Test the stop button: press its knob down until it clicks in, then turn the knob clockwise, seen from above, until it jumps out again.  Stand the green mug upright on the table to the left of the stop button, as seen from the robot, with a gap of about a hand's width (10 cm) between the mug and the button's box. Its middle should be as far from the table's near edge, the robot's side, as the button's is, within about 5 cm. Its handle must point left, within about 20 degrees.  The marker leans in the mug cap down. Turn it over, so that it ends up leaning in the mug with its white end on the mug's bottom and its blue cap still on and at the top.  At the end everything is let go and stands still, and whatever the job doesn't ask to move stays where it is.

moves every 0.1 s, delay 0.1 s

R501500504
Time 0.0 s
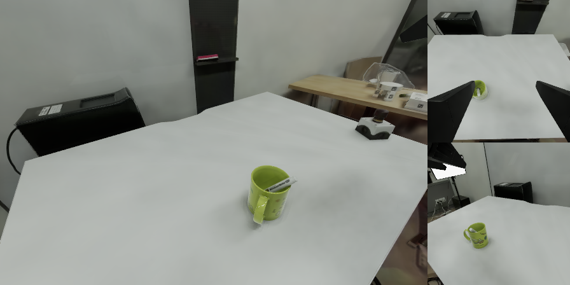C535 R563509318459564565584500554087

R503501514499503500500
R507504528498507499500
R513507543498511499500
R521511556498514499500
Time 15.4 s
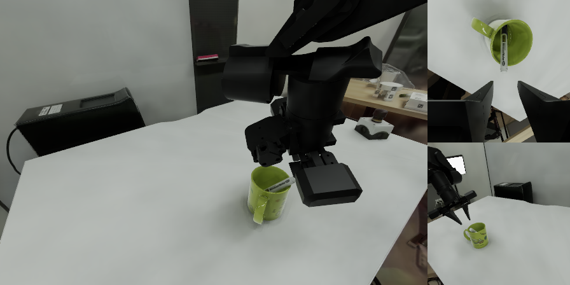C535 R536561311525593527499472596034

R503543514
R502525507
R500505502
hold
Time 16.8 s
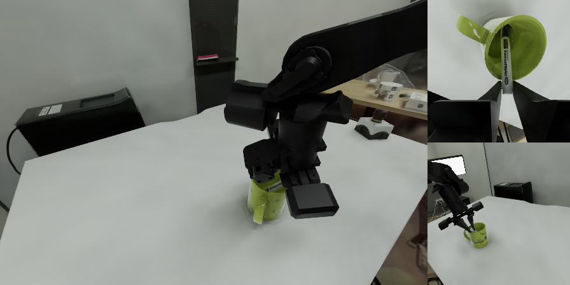C535 R537572315525593528501471596012

R511450492504510514490
R517438487504513518490
R520438484504513519490
R520448484503511517490
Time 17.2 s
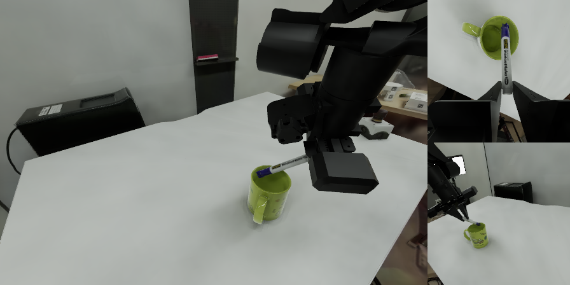C535 R541553311511595530519468593012

R515467488502507511490
R507487494501503505490
R501498498
hold
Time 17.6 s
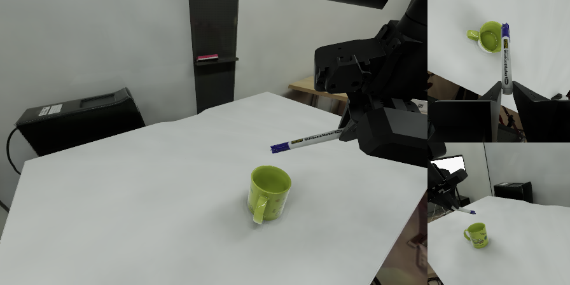C535 R546541308501595532532469590012

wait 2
R499501501
R499505503499501501490
R500510508499502502490
R501516511499503503490
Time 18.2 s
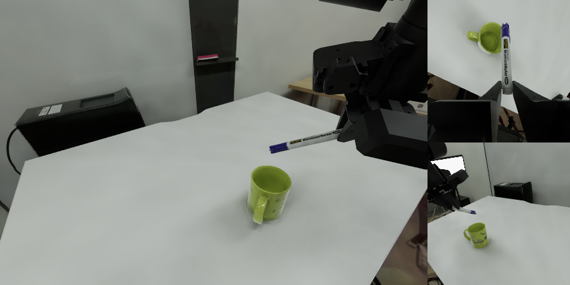C535 R546542308500595532533470589012

R502520515499504504490
R503524518499505505490
R505527520499506507490
R507531521499507508490
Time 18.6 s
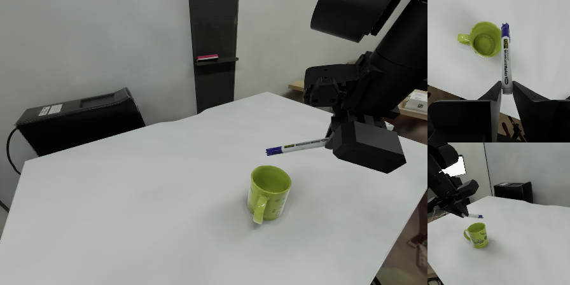C535 R547550315496595531541473587012

R510533523499507508490
R512534523499507509490
R515535523500507509490
R519536522500508509490
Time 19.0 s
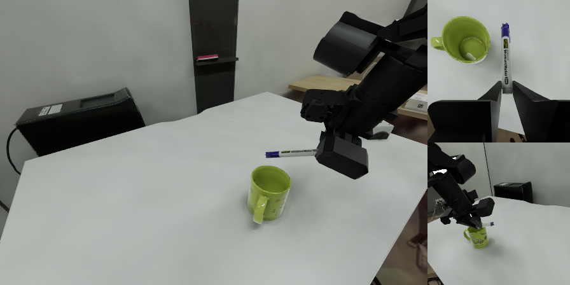C535 R551564324488594531552480583012

R522536520501508510490
R526535518502508510490
R527534514502508510490
R529532511502508510490
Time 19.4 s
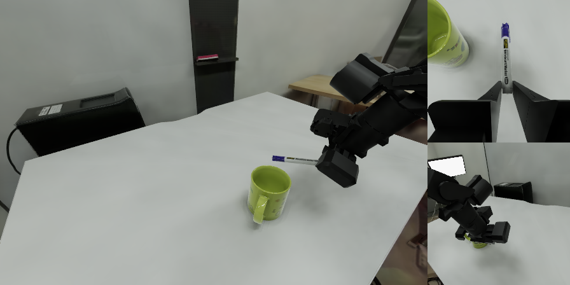C535 R560578331479591534564486576012

R530529508503508510490
R530526504504507510490
R531523501504507509490
R530520498504506509490
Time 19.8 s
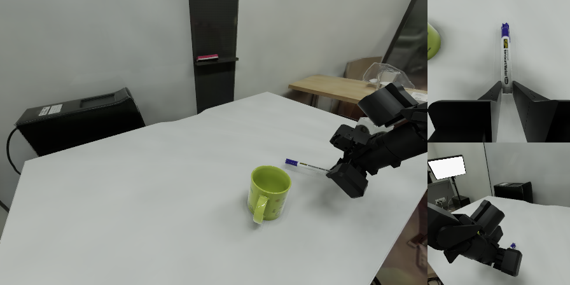C535 R572589334471586541573493568012

R529516495504506508490
R527513493504506507490
R524511491504505506490
R522509490504504506490
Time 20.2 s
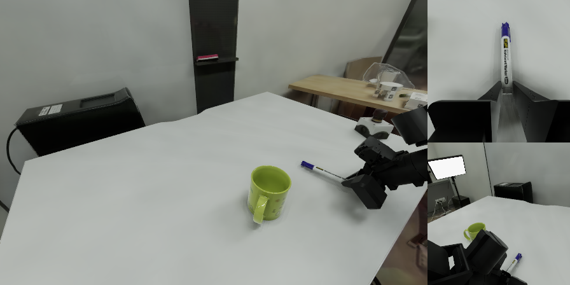C535 R584595332465580549579497561012

R519506489504504505490
R516504489504504504490
R513502491503503503490
R511502492502502503490
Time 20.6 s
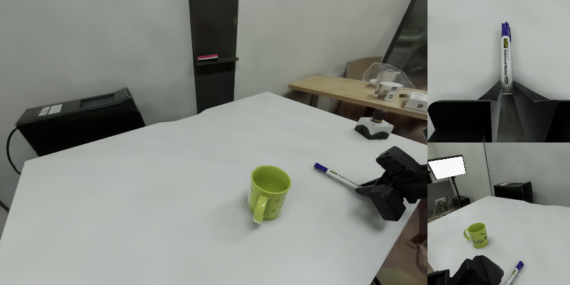C535 R591597328463575555583499556012

R507501494502502502490
R504501496
R501500498
hold
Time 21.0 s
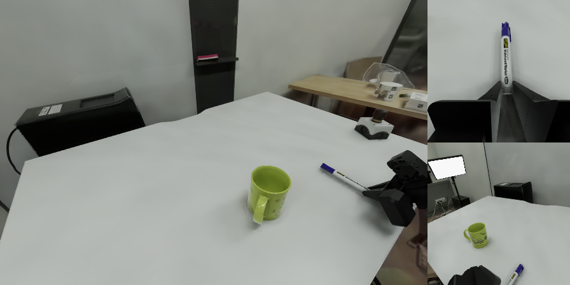C535 R593597326463572558584499555012

hold
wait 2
R500501500500500500522
R500502500500500500522
R500495500500500500521
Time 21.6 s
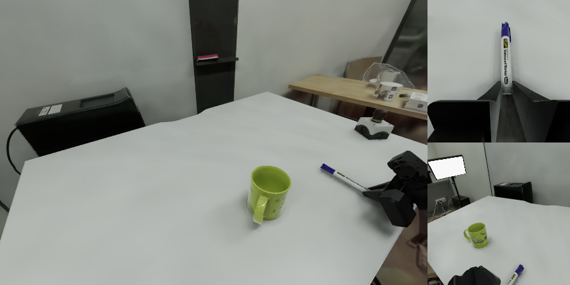C535 R593597326463572558584499554024

R500488500
R500490500
R500491500
R500488500
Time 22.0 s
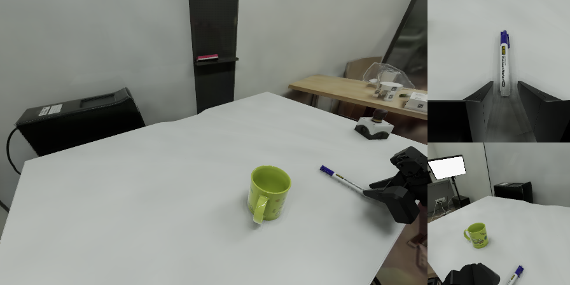C535 R593594326463572558584500554034

R500490501
R500495501
R500499500
hold
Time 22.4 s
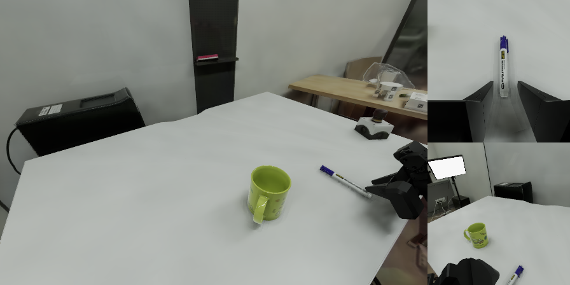C535 R593591326463572558584500554034

hold
R500501501
R500502504498500500500
R499502508496500499500
R497503512495500498500
R496505516493500498500
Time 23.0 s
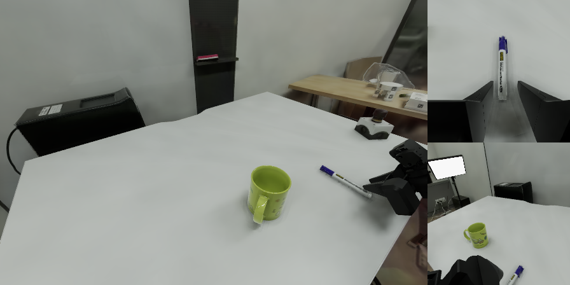C535 R593591328463575556584501554034

R495505518492501497500
R494505519491501496500
R493504520490501495500
R492503520489501495500
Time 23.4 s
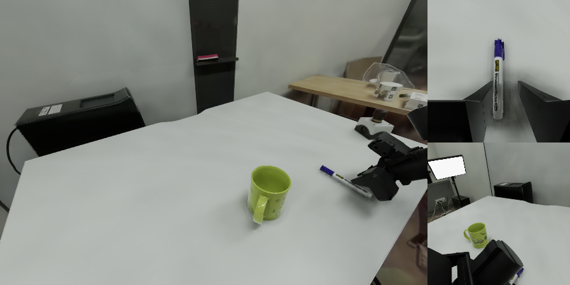C535 R591594335468582547584503554034

R492501519488500495500
R491500518488500494500
R491498517488500493500
R490497514488500492500
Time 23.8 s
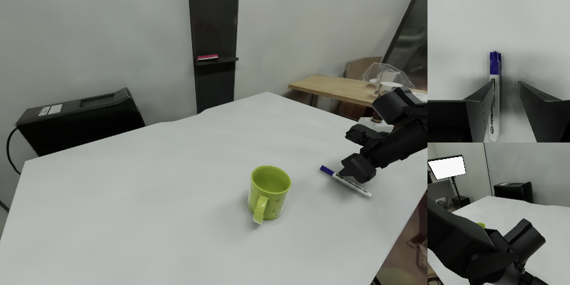C535 R587594343474591532585505553034

R490494512488499492500
R490492508489499492500
R491491506490499492500
R492490504490499492500
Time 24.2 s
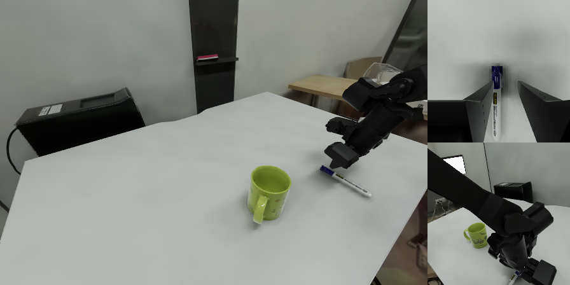C535 R584592347485597517585504553034

R492490502491499492500
R494489501492499493500
R495490499493499494500
R496491498494499494500
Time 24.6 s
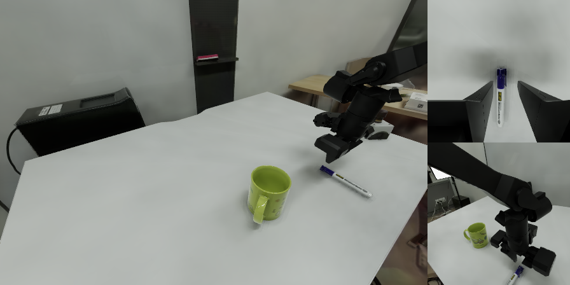C535 R581588348495600505584502554034

R496493498495499495500
R497494499496499497500
R498496500
hold
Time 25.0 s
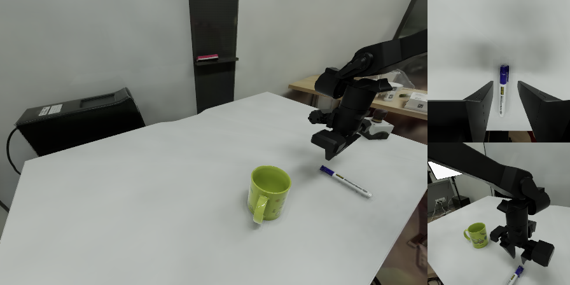C535 R580585347501600499583500555034

hold
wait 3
R500515500500501499500
R500542500
R502550498500502500500
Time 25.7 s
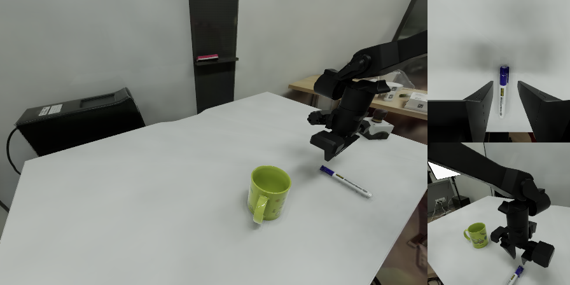C535 R579588347501600499584500555034

R502529498
R500506500
hold
hold
